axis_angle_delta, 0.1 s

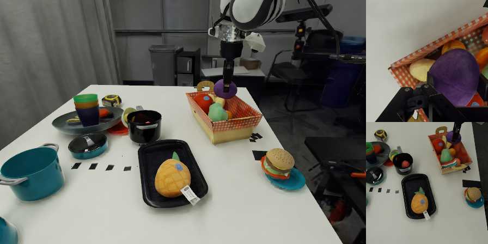R 460 -408 144, -2 -10 -99, 13 99 -10, 58. Camera 566 340 399, 7 -87 -48, -100 -8 0

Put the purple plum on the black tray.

position: -0.5 0.3 0.4; rotation: -0.98 -0.21 0.05 0.2; gripper: 1.7
